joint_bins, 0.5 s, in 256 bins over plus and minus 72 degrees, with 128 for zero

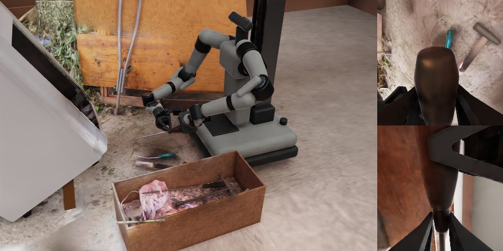R joints -17 18 -29 -89 -55 -70 -26, 390 98 306, -13 95 -29, 5 30 95, 18. L joints -57 71 -73 -114 -54 -46 -12, 317 105 305, -1 -61 -79, 2 79 -61, 35. Camera 832 1478 1323, -30 -77 -56, -93 36 0

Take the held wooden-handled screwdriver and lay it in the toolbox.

127 129 126 127 130 130 127 156 128 128 128 128 128 128 128 0
